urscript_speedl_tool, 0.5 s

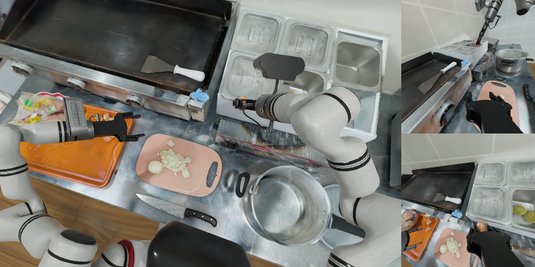R 124 567 313, -21 83 51, 98 21 5, 30. L -205 660 280, 79 54 31, 24 19 -95, 58. Camera 901, 0 93 36, 100 0 0

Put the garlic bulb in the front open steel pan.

speedl(in_tool([0.024, 0.050, -0.007, -0.10, 0.04, 0.04]), a=5) # right
rq_move(159) # right
speedl(in_tool([-0.041, -0.011, -0.011, 0.02, -0.14, -0.11]), a=5) # left
rq_move(15) # left
